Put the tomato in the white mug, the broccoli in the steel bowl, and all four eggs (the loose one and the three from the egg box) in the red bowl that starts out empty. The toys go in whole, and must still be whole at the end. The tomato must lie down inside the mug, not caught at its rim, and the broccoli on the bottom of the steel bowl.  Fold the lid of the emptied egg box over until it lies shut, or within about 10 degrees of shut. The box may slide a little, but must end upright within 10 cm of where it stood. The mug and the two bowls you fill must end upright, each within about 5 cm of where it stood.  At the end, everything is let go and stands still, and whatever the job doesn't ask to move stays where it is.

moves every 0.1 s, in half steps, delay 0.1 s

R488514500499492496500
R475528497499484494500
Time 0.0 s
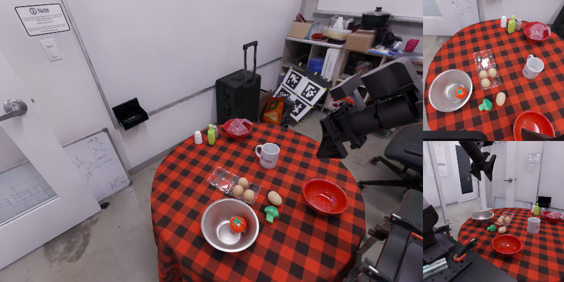C539 R569597354450569551572502569075

R455558498498470488500
R435590496495458480500
R421622494492448473500
R418640490490442469500
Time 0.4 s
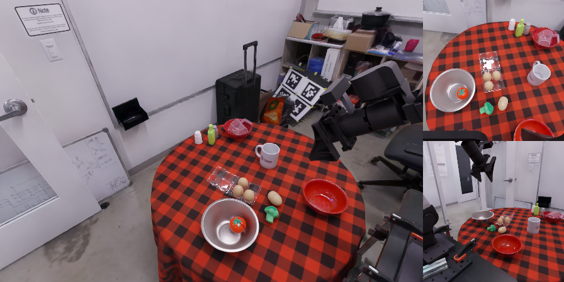C539 R563601355446570547564498577075

R420642488492438469500
R420638488494436470500
R418630488494436472495
R414618493497436474495
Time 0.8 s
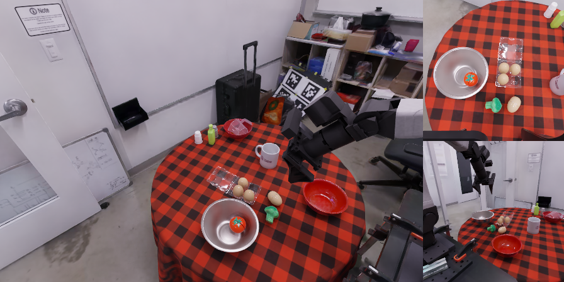C539 R551621354448581527539494592073

R413606497499434478500
R415604497499434480500
R422608492497434476500
R432612487494436472500
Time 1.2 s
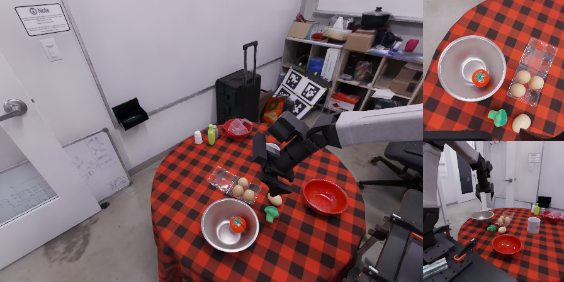C539 R537636355451586512509491599070

R437622480492436469500
R446634473489436465500
R454638468487438463500
R461640465487442461500
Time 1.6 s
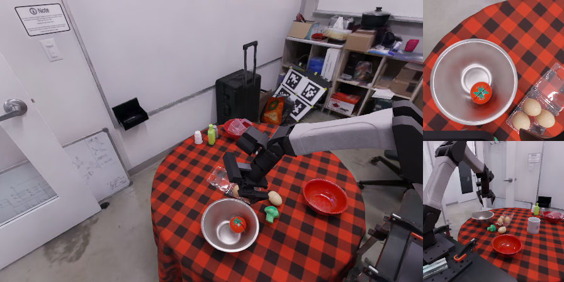C539 R521650357457590500479490597070

R483616464487452465500
R502594466486462470500
R524564465487474473500
R530548470487484477500
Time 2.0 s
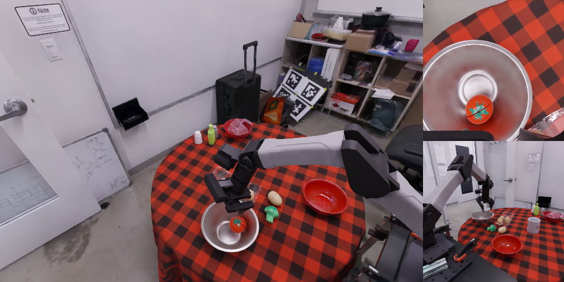C539 R512663356466594491457493590070

R535544471487490479500
R533546472488494481500
R531548472488494483500
R533552472488496483500
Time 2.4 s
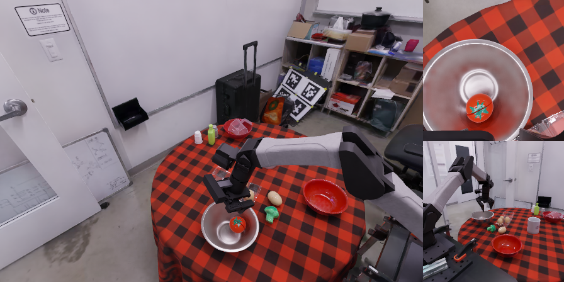C539 R512662356468594490454494589070

R529546474490496485500
R522532479493498489500
R512516484495498493500
R507506491
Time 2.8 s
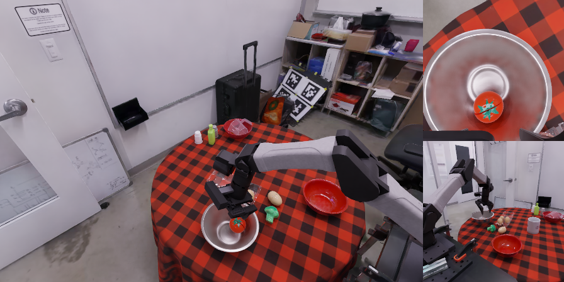C539 R515668353474596485453501588070

R504504498
hold
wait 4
R498524498
R493544493
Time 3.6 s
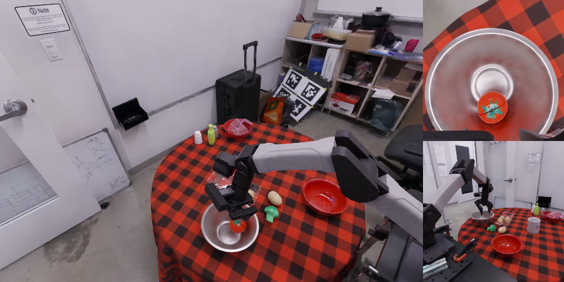C539 R516668352476596484452502588070

R489560491
R481564490
R475552495505502507500
R470538502505502511500
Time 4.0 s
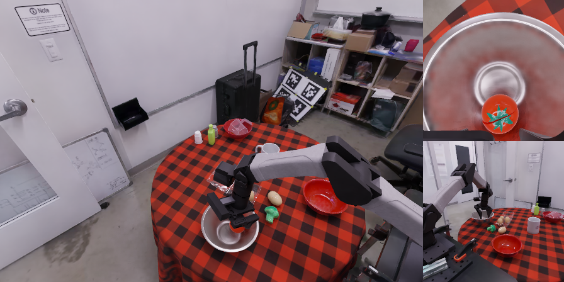C539 R518678349480596482451507587070

R467528508507504511500
R467526512505504511500
R471516510505504509500
R471504510505504509500
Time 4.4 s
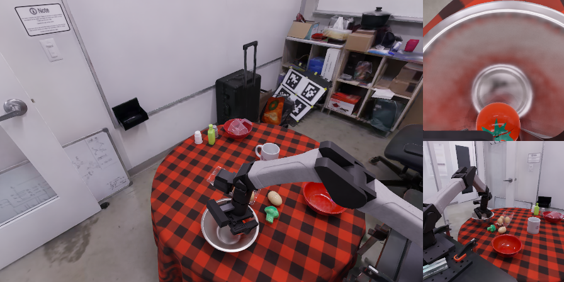C539 R517685349480596482451506587070

R471492510505504509500
R471492510505504509500
R473490510505504509495
R475492509505504509495
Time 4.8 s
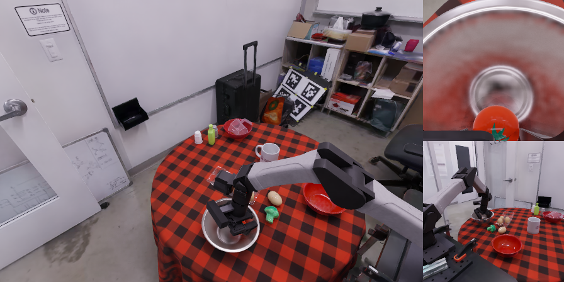C539 R517686349479596482451506587068

R477492509505504507495
R481492508505502505495
R487492508504502503495
R491492507502500504495
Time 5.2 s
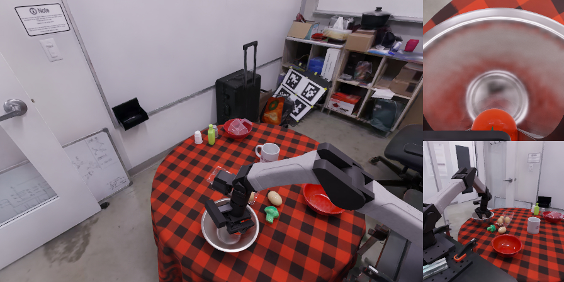C539 R515685349476596483452503588058

R497494506502500502495
R499494506502500500495
R495460509502500504507
R491424509505500505500
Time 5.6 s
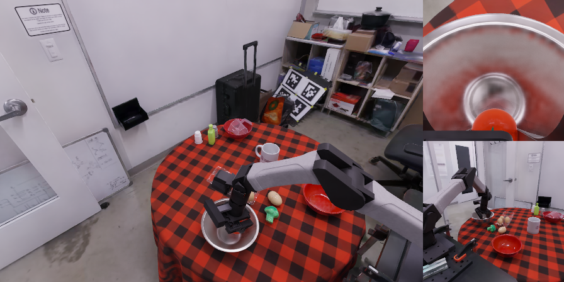C539 R513685349475595484452502588056

R498394512
R502360518
R506332528505502505500
R509318539505502507500
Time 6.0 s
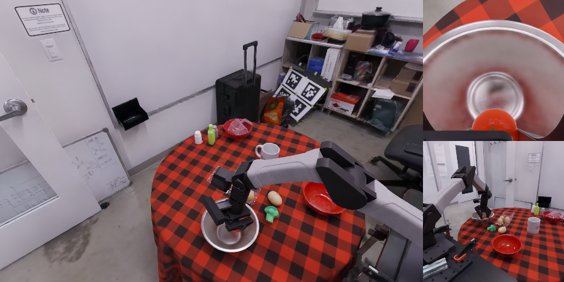C539 R513679349476596484452503588056

R525338551505512507500
R542366559503522508500
R562402571501538508500
R568424576501552510500
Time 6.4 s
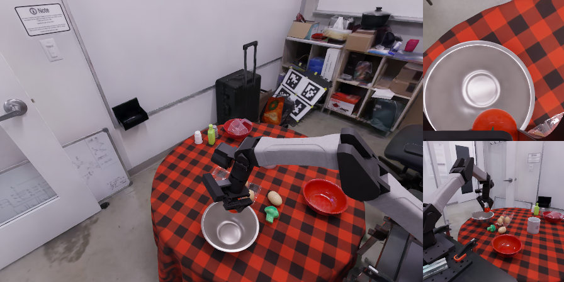C539 R513660357469594489457497590056

R571444586502560514500
R561450599507562519500
R555460612509564521500
R554468620511564523500
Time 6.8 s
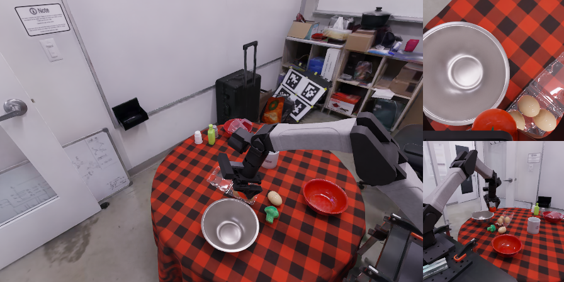C539 R524658368464593496485498599056

R554470620513564523500
R555470618513564523500
R553460618513564523500
R550452621515566524500
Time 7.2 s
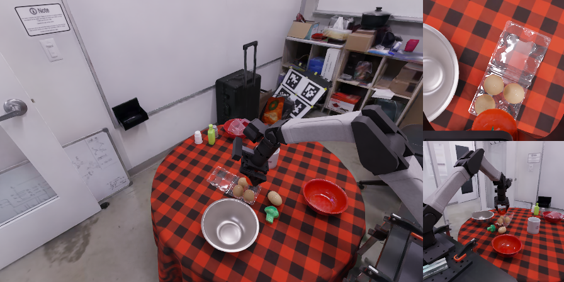C539 R533661385459591511517496598056

R551452618515566524500
R555456614515566524500
R554462610513566523500
R556466606511566523500
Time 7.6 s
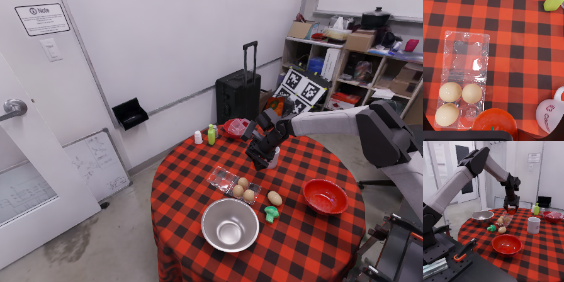C539 R541658403457585530548494587056

R561472613511566521500
R564478625511566521500
R565484629510564519500
R570498618506562517500
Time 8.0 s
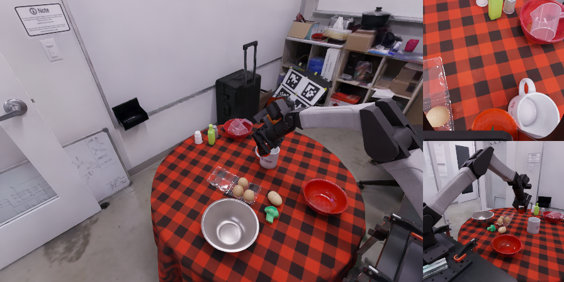C539 R548654420461579548574496568056

R561508585502550512500
R548510558499540508500
R530508528499524504500
R520506512496514502500
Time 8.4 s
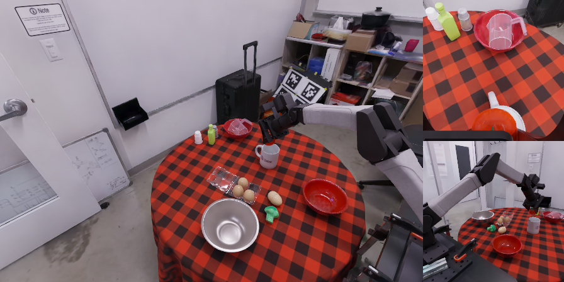C539 R556654435469574559588499548056

R516508500496508501500
R514506500496504499500
R514508500
R516508500
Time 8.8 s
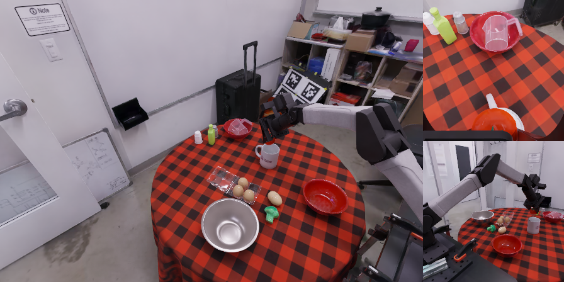C539 R556654435469574560589501545056

R516510498496504497500
R516510496496504497500
R514510496
R510508497
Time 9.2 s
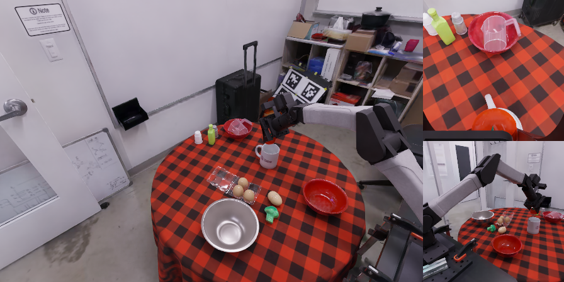C539 R557654436470574560590500544056

R505506495
R501504496
hold
hold
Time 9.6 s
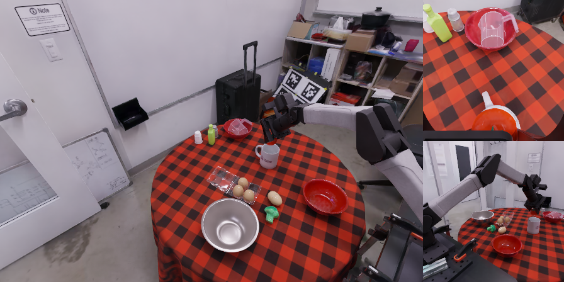C539 R558655435471575559590500543056

R502516500
R506534501
R508546501
R510556503
R507552505
R503542508
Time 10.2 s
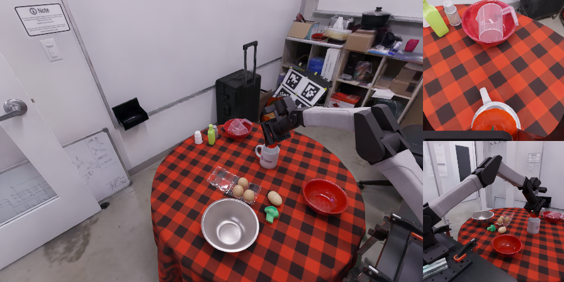C539 R560660434473577558590500543056

R497532508506496503500
R493526511506496503500
R493518511506496503500
R493512509506496503500
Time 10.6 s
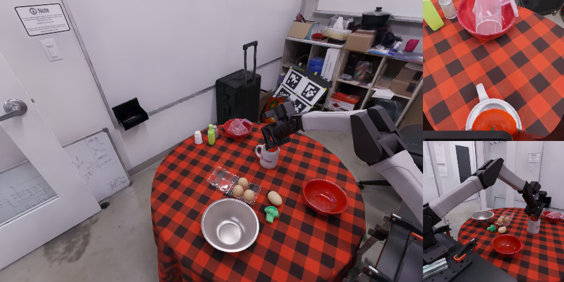C539 R560665434473577558591500542056

R493506509506496503514
R495504509506496503506
R495504507504496503500
R495504505504496503500
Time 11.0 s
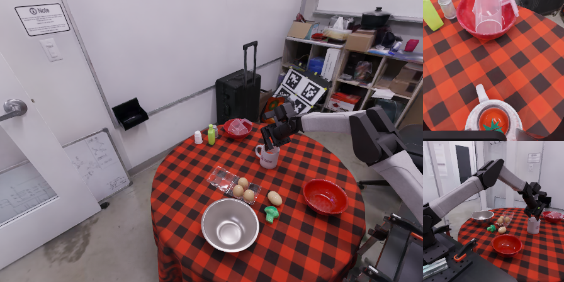C539 R560666435473576558591500542061

R497504504
R497466504504498501500
R497424506506498503500
R496390502506498503500
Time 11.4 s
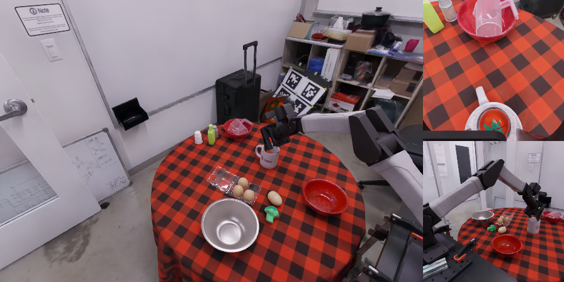C539 R560666436472575560591500542061

R496358499508498503500
R491348465502496502500
R484342436500494500500
R481392396493494495500
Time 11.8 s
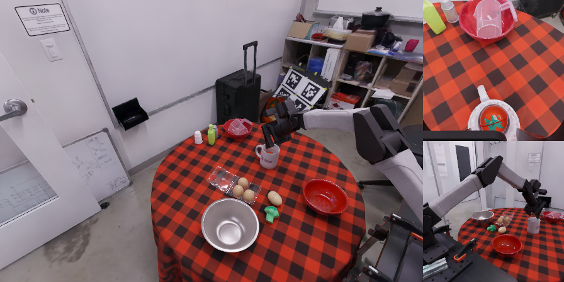C539 R561659434472576559591500542061

R478454364485492492500
R471512340476492487500
R473540340474494487500
R477536352478498489500
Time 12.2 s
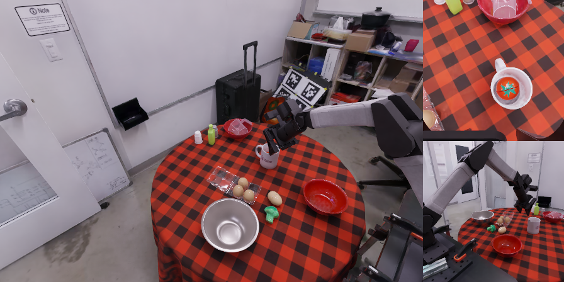C539 R560658413474584548588500547061

R479514368485500492500
R477500386491502495500
R473500399494502497500
R472492425498504500500
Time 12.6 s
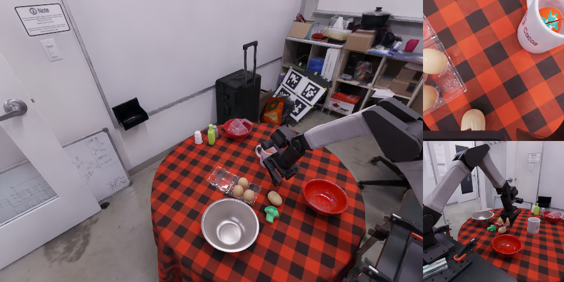C539 R560673386482594531586500550061

R475488447500504502500
R476468483507504505500
R475456507511504507500
R474450517513504508500
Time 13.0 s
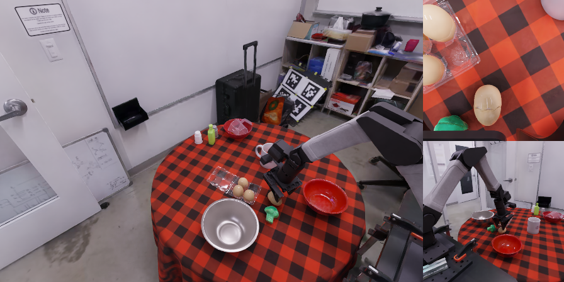C539 R560678375486596524586500551061

R476450517513504506500
R476450515513502506500
R478450515513502506500
R477454513511502507500
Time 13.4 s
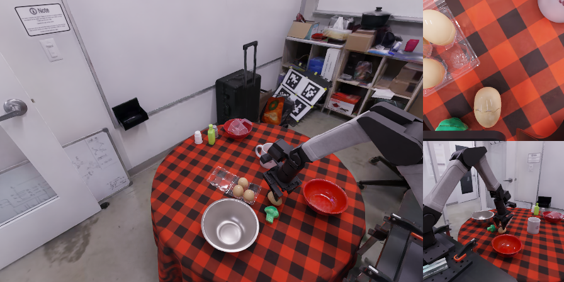C539 R560677375485595527587500550061

R483466508507500505500
R495486505
hold
R502504500
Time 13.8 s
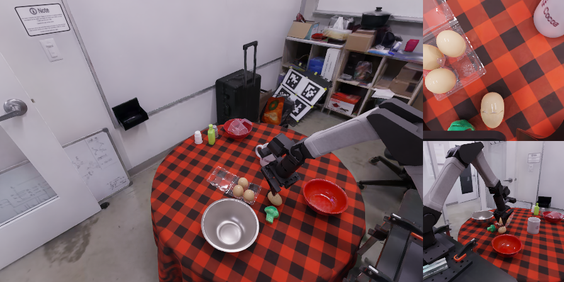C539 R557671377482593531587500549061

R502504500
R502506500
R502504500
R502504500
R502504500
R502504500
R502504498
R504506498
R505508495
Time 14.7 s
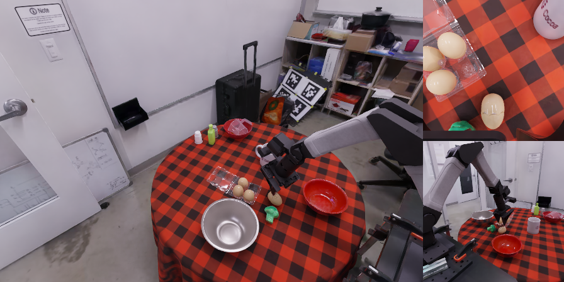C539 R556671378482593531587500549061

R505508495
R503508494
R503508496
R503506496
R504506498
R501506496
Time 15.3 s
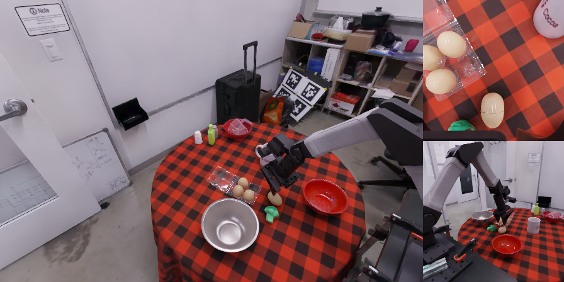C539 R557671377482593531587500549061

R498526500
R494546503
R493560507
R488558514
R481544523507500505500
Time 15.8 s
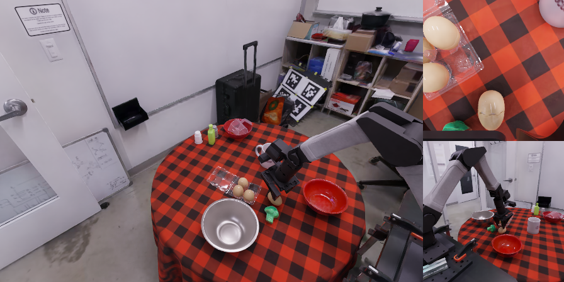C539 R558679375486595527587499549061

R474530532511500509500
R474524536513502510500
R479524537511502509500
R484516532509502509500
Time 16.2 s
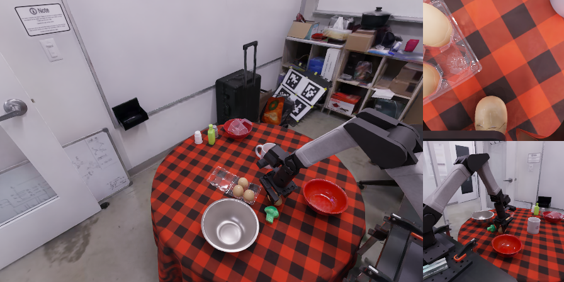C539 R557685376486595527587499549061

R485506526509502507500
R487498522509502507495
R487496522509502507495
R488496520509502507495
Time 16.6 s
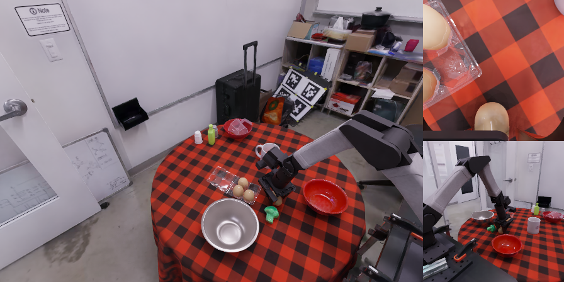C539 R557687377485595527587499549056

R488496520509502505495
R492496517507502505495
R495498511504502503495
R499498506502502502495
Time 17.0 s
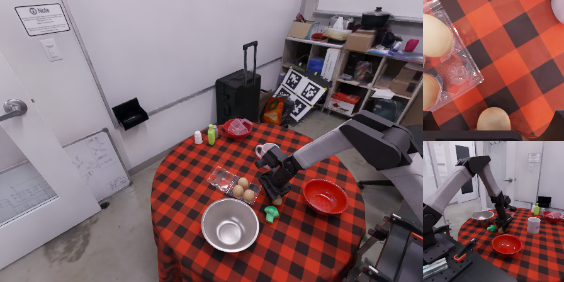C539 R555687379483594530587500549047

R502500504500502500495
R504500501500500500495
R504500499500500498495
R504500499500500498495
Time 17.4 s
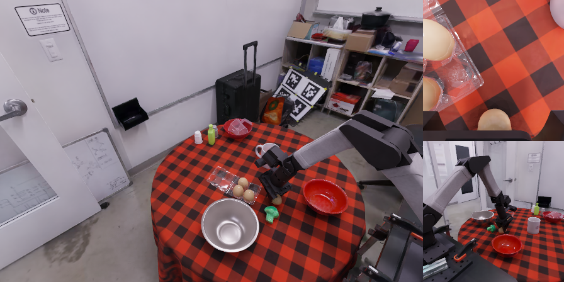C539 R555687380482593531587500549043

R498464502502500502507
R495428507
R510396503
R526364501
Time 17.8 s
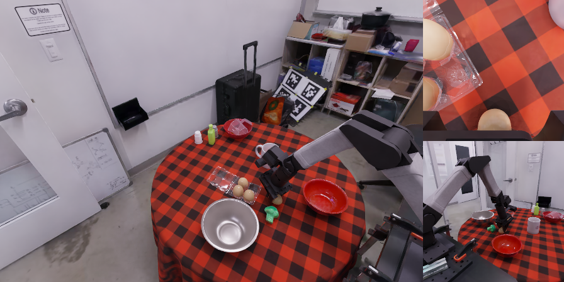C539 R555686379483594530587500549042

R570354497507498505500
R615370481
R654414460498494498500
R664446455494492497500
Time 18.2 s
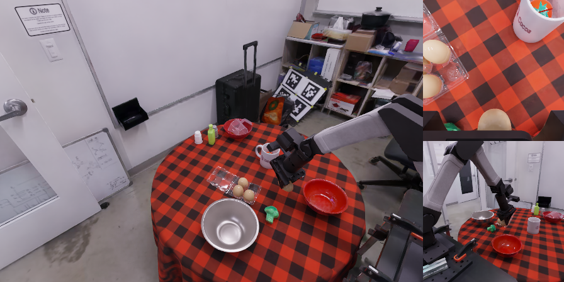C539 R567667381483592536589499545042

R653472452494486499500
R640482458498484500500
R600494465499482504500
R567504475501482504500
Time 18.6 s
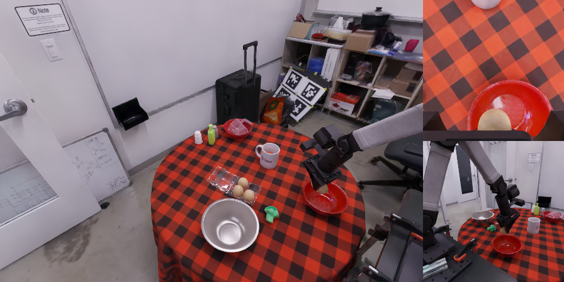C539 R595665375487594531590498543042

R523498489503480506500
R499490494505482507500
R486484498507484509500
R487484496505488507500
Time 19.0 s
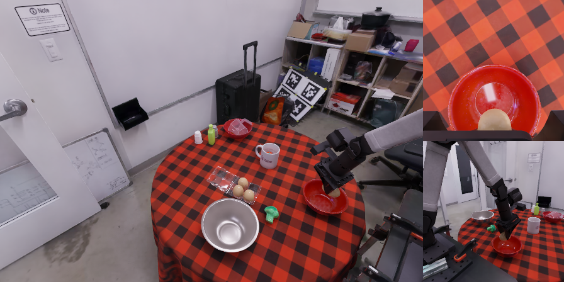C539 R602667373487595529589498546042

R489484493505490505500
R491484493503492506500
R491484495503494506500
R492488499502496504500
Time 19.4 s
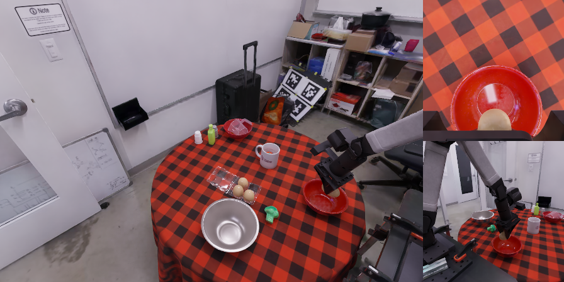C539 R602666373484594530587499549042

R496494499
R498500496
R499502496
hold
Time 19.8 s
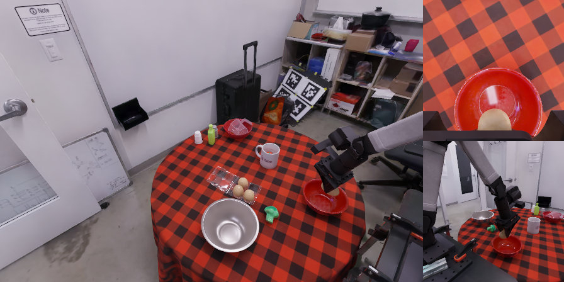C539 R601665373482594530587500550042

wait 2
R506524497
R512548496
R512564496
R512576498
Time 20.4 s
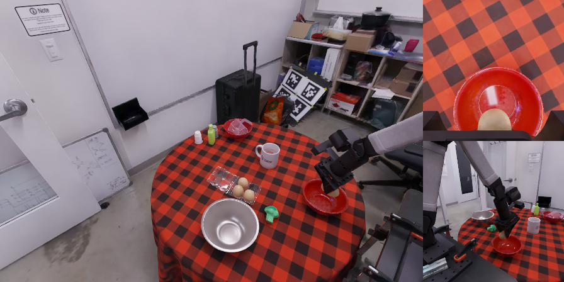C539 R601666372482593531587500550042

R512576498
R510570501
R506564503
R504562503
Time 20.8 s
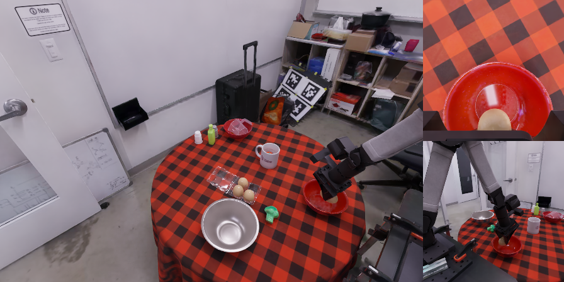C539 R602675372482594531586500550043

R506562501
R506562497
R506548497
R507536495
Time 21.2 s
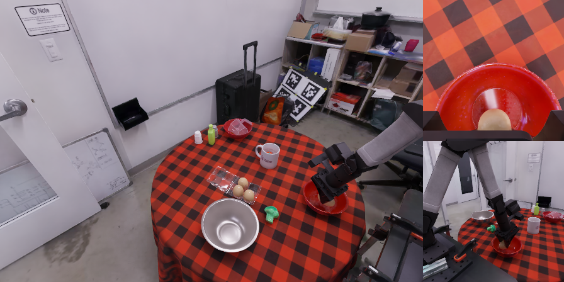C539 R602681372482593531586500550043

R508526497498502500514
R507524495496502501513
R509526491494502499508
R509526489494502499500
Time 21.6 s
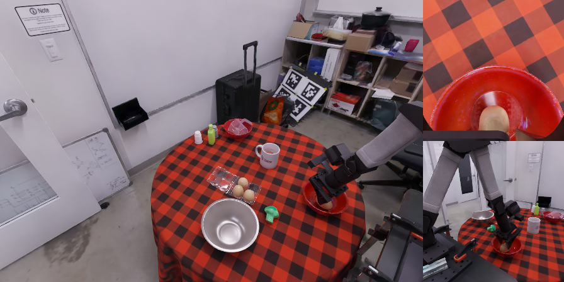C539 R602682373481593533586500550056

R509522489494500499500
R505514493
R502504500
hold
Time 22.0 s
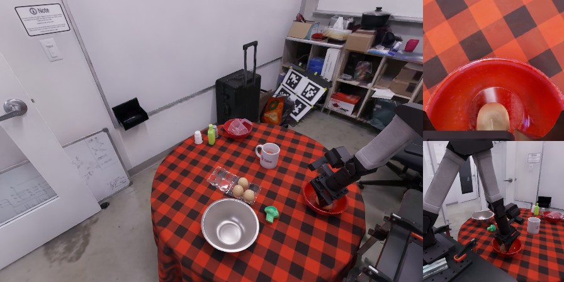C539 R603685372482594530587501550054

R497468506504500499500
R496434513506500501500
R489398509506500501500
R485366506506498501500
R469362496
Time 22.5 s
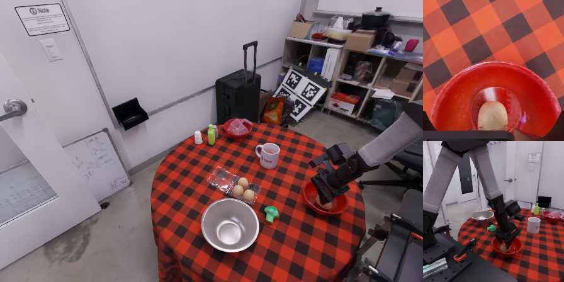C539 R602679373481593532587500550054

R460374485498502498500
R440412471492520497506
R433440462487542496506
R420470458487562496508
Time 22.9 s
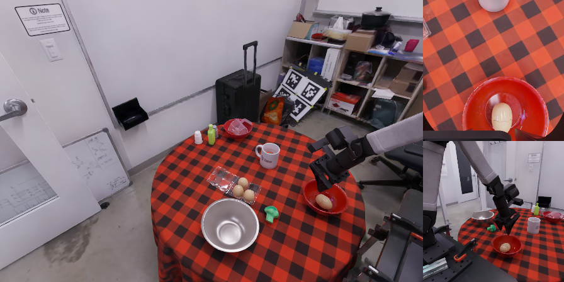C539 R595663373479592534587501550059

R410484461491574495500
R395502469495582495509
R390520472497586494505
R391532470497588494507
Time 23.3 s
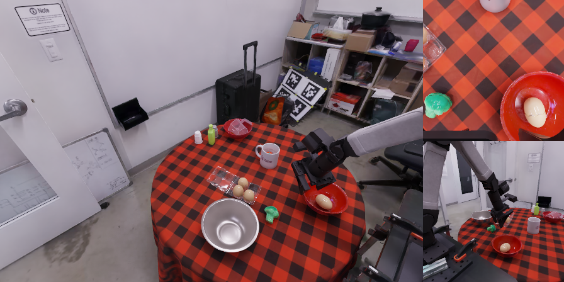C539 R577662368489593535597502525070

R395530469499590494500
R396526473501588494500
R396522475503586494500
R423516478503572494500
